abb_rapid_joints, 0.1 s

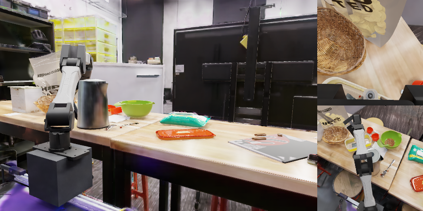R joints 35 138 134 -41 -17 -29, 480 376 120, 38 62 -69, 91 -38 16, 29. Camera -469 -600 252, 88 45 -14, 46 -89 2
MoveAbsJ [35.4,138.5,134.1,-41.1,-16.6,-28.7], vmax, fine, tool0;
g_MoveTo 29.1;

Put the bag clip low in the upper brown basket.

MoveAbsJ [39.7,135.6,130.7,-31.7,-14.4,-23.9], vmax, fine, tool0;
g_MoveTo 23.3;
